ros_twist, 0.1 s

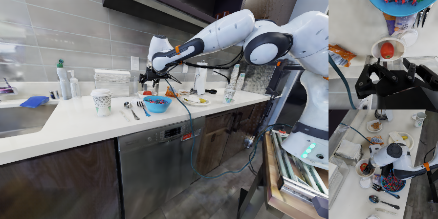R 865 156 107, 47 -22 -86, 43 90 0, 82. Camera 249 741 259, 57 -74 -36, -77 -63 8

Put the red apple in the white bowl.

twist: {linear: {x: -0.039, y: 0.017, z: 0.149}, angular: {x: 0.00, y: 0.00, z: 0.00}}
gripper: {position: 0.082}
